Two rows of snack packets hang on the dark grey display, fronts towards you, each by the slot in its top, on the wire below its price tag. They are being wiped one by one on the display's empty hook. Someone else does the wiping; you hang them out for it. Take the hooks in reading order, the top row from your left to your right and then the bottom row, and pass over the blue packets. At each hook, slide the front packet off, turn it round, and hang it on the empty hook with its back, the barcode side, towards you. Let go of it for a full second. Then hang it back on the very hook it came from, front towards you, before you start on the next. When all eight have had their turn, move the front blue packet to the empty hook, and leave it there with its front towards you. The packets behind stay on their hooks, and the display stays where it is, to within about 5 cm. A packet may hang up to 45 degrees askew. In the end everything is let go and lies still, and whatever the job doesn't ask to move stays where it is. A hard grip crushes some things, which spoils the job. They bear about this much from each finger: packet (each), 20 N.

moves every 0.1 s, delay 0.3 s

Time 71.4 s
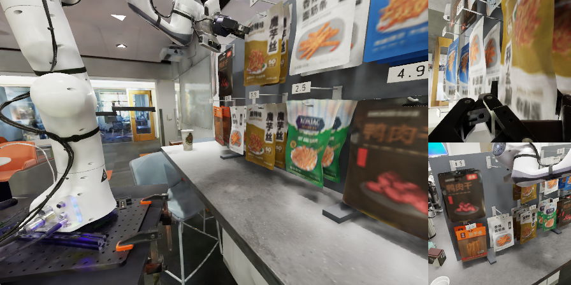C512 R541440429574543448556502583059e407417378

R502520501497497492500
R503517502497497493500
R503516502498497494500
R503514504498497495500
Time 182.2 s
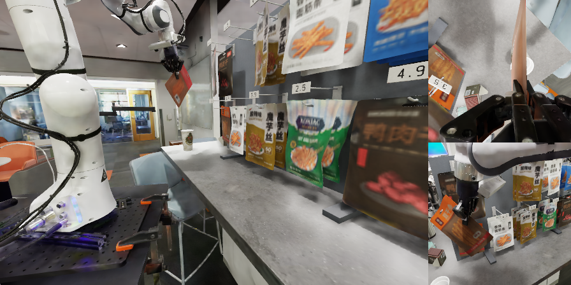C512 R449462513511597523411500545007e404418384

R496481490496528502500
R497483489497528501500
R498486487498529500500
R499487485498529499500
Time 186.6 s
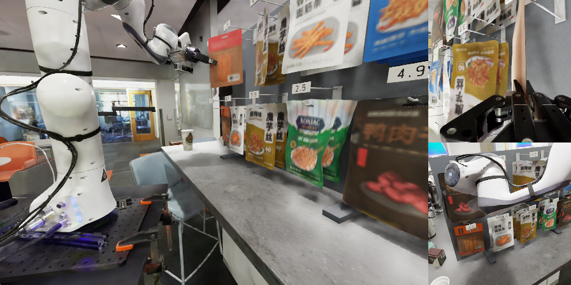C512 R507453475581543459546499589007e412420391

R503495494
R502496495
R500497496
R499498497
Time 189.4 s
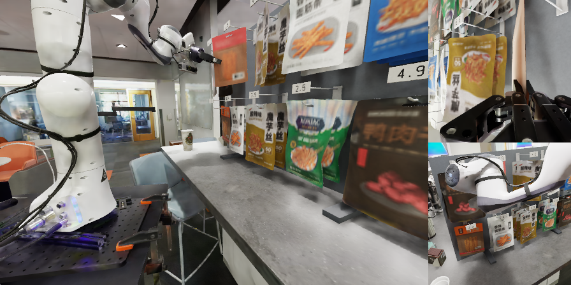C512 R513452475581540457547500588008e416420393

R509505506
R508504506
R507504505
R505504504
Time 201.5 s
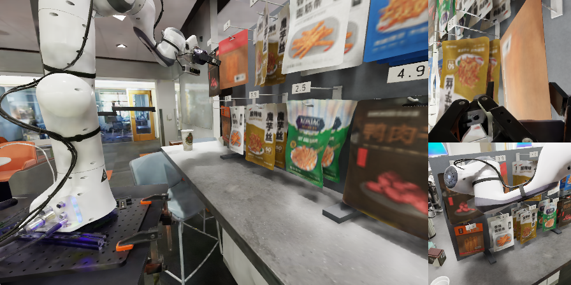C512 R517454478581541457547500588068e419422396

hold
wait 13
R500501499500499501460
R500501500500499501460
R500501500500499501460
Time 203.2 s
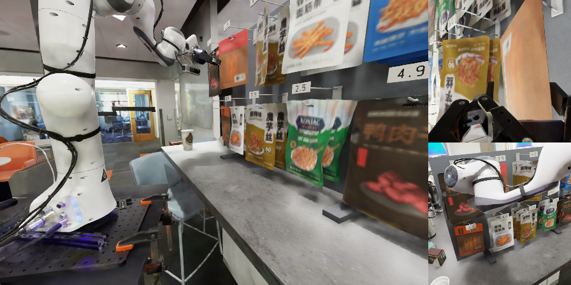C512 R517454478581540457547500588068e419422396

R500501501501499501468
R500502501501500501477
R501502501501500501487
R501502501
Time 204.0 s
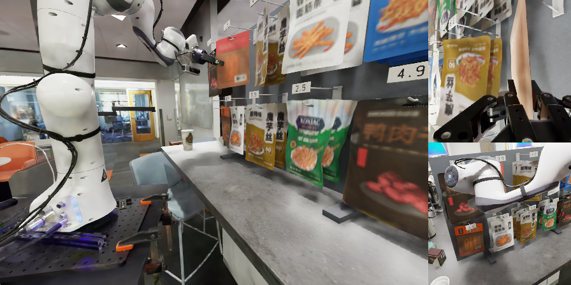C512 R516454477581541457547500588022e419422395

hold
hold
hold
hold
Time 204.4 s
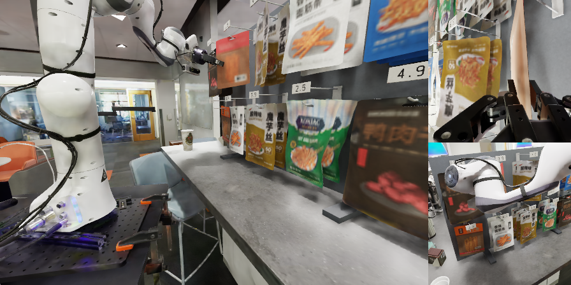C512 R516454477581541457547500588022e419422395

hold
hold
hold
R501500501500500500493
R501500501500500500493
R501500501500500500495
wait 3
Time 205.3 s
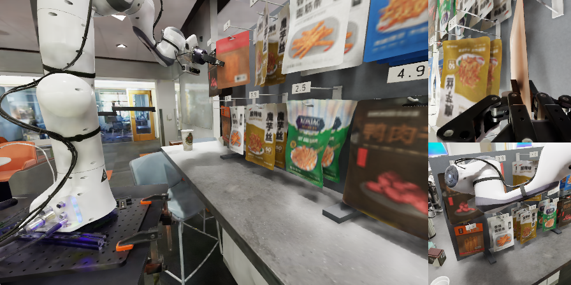C512 R516454477581541457547500588015e419422395

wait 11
R500499500500500500492
R500499500500500499492
R500499499500500500494
hold
hold
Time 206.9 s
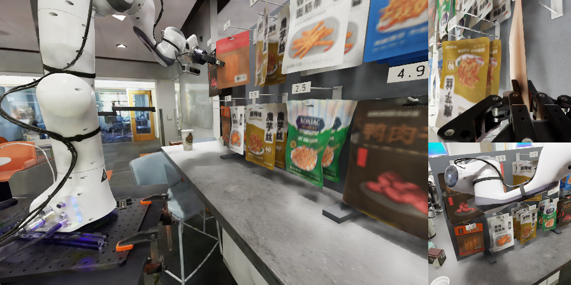C512 R517454478581541458547500588008e419422395

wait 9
R496498498
R493496497
R488494494
R482492492
R474493488
R468495484
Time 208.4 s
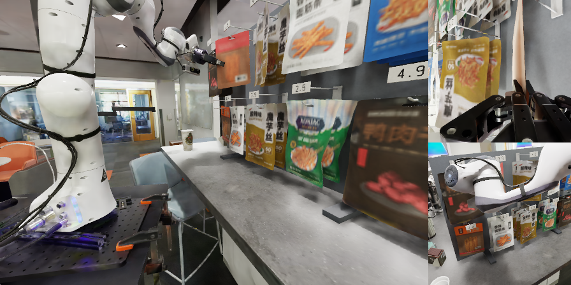C512 R517454478581541457547500588008e419422395

R464497481
R462498479
R458499482500500500500
R454501485501499502500
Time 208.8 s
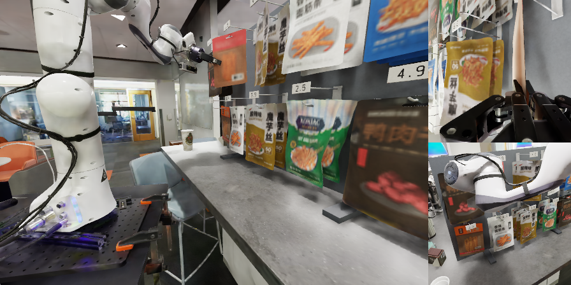C512 R512452477580543458546500589008e415420393

R450502493503497506500
R448503501505496509500
R448503507506495511500
R463502505504496508500
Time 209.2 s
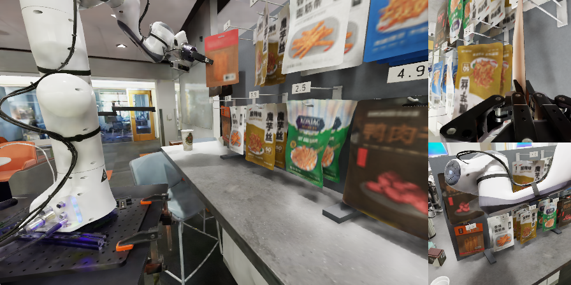C512 R501453474580545460545500589008e409419389

R465502508504495510500
R464504512505493512500
R462504515506493513500
R457502518506490514500
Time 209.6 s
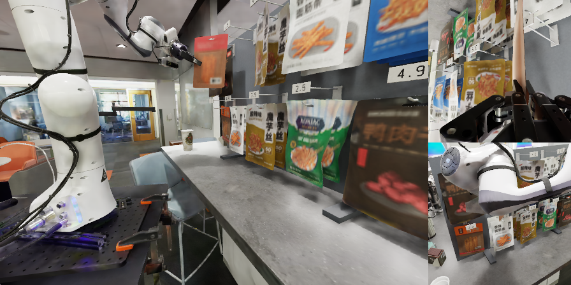C512 R486453476576556466541500591008e402418385

R455501520506488515500
R463500517505489513500
R465500517504487514500
R465501518504484515500
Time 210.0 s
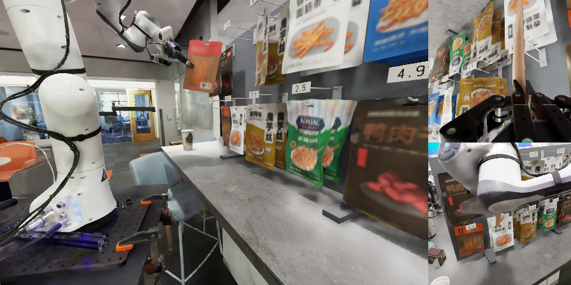C512 R476455481570566474534500594008e400418383

R464503520503481516500
R464503520503479515500
R467503519502477514500
R470505517501476513500
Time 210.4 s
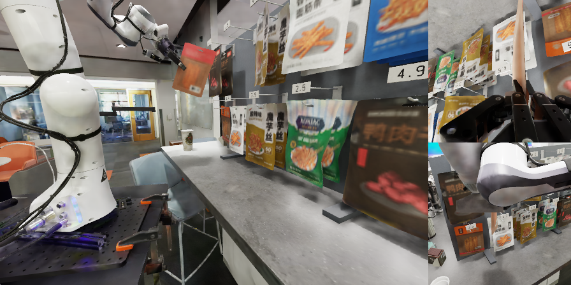C512 R466456487562577487520501598008e397418381

R475507514500476511500
R478509513499475510500
R481510511499475509500
R483510511498474508500
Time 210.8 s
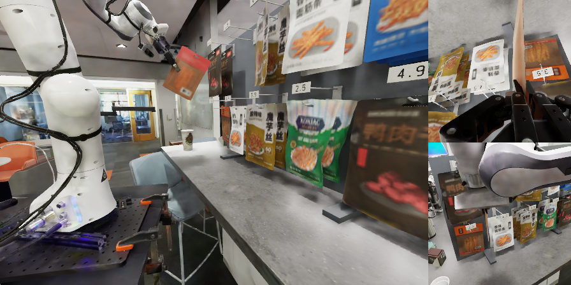C512 R455457495550586503494500600008e396417378

R486511509498474507500
R487512509498474506500
R490513508499473505500
R491514507499473504500
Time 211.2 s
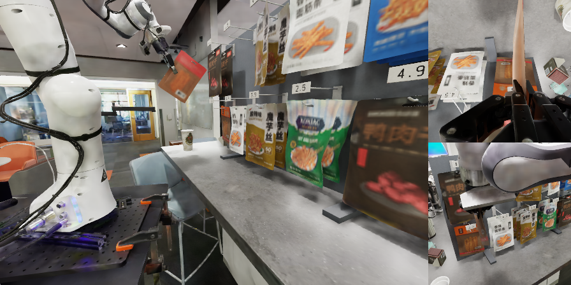C512 R451459500542590512471500596008e396417376

R494515506499473502500
R495516505500473501500
R497518504501473500500
R499519503501473500500
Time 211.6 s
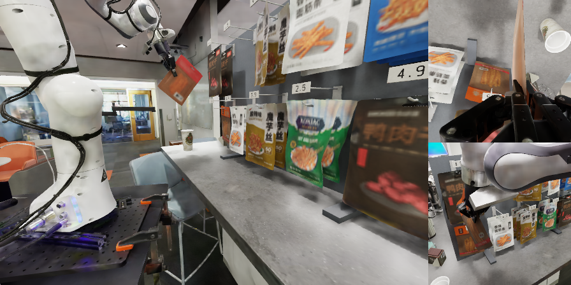C512 R450462504532592522443500582008e397417374

R502521502502473499500
R504522501503473499500
R506525501505474498500
R508528500506474498500
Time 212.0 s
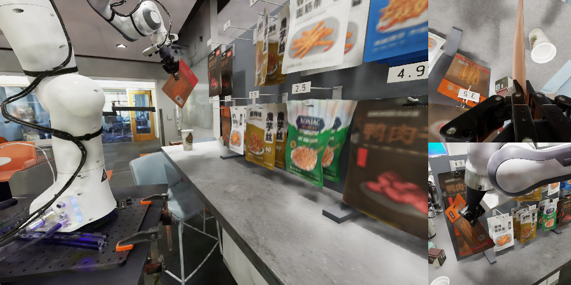C512 R451467507525592530422501563008e397417373

R510531498508474498500
R512534497509475498500
R514537496511476497500
R515540495512478497500
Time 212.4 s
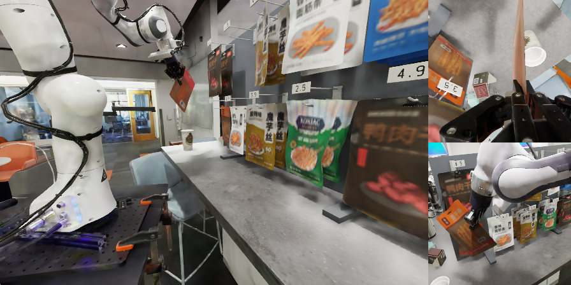C512 R456474509518590540408500539008e399417371

R515542495513481498500
R515542495514484498500
R514541496514487499500
R514541498513490499500
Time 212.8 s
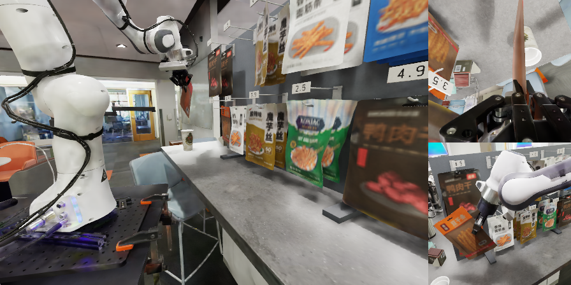C512 R463485509509584554401500517008e402417370

R513539499512492499500
R512537500511494499500
R511535501510496500500
R511533501510497500500
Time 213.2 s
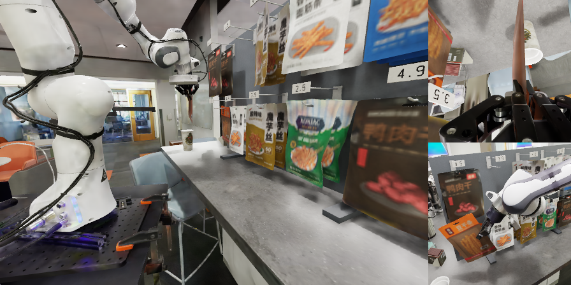C512 R468494507503576565400500506008e406417370

R511533501510499500500
R511533501510500499500
R512534502510501499500
R513535503510502499500
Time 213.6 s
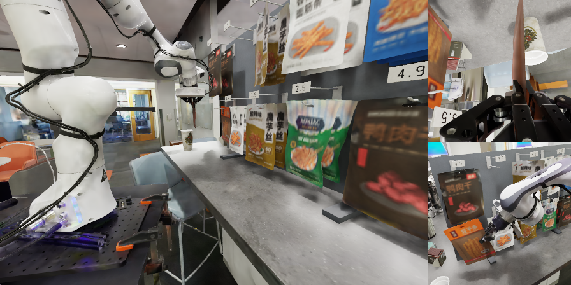C512 R473504506501568574400499501008e411417373

R514537504511503499500
R516538505513504500500
R519540506514506499500
R521540506514507499500
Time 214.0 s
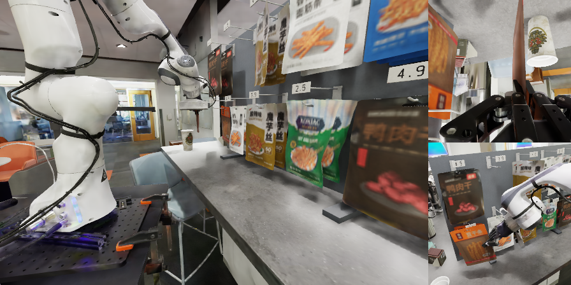C512 R478514504503559580400500504008e414418379

R519533506511506499500
R519527507508506499500
R518520508507505499500
R517513510506504499500
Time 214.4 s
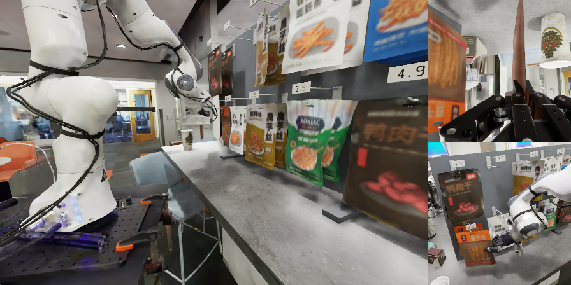C512 R483526504509548587401500511008e417419387

R514508510505503500500
R514504511503502500500
R512501511
R512499511
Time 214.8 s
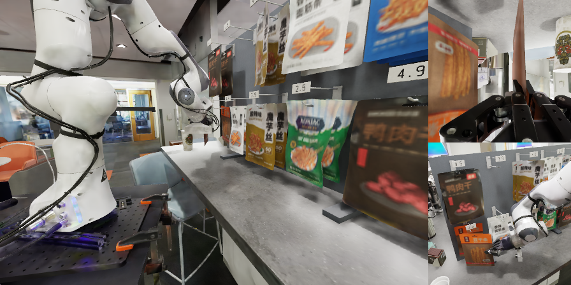C512 R488532504515543589401500516008e419421394

R511499511
R510499510
R510500510
R508500509502499502500
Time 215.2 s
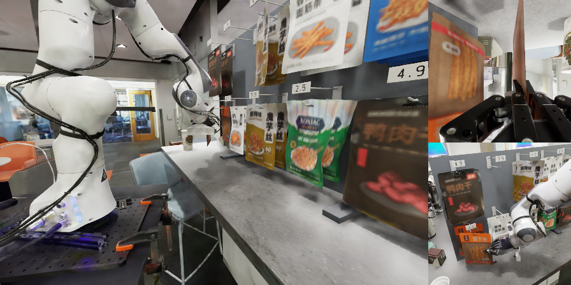C512 R491533506516542589402501517008e421423397

R505500508502499502500
R502501507502499503500
R500501506501499503500
R499500506501499503500
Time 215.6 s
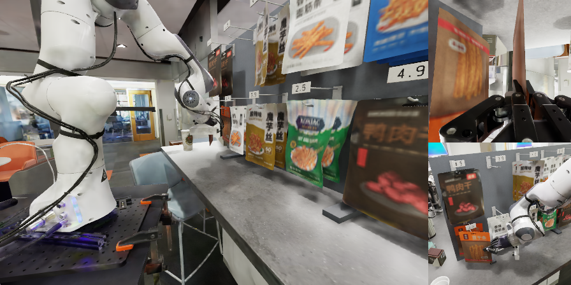C512 R495533507517541589402502518008e421423399

R498500506501499503500
R498500505
R498501503
R499501502
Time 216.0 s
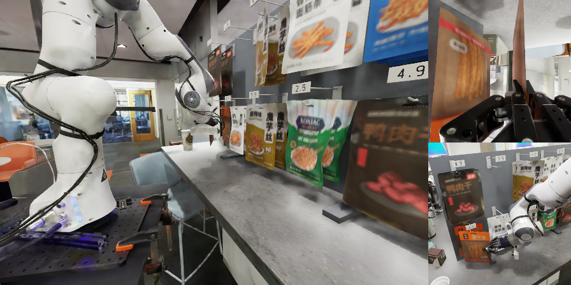C512 R495533507517541590402502518008e422424400

hold
hold
R498499500
hold
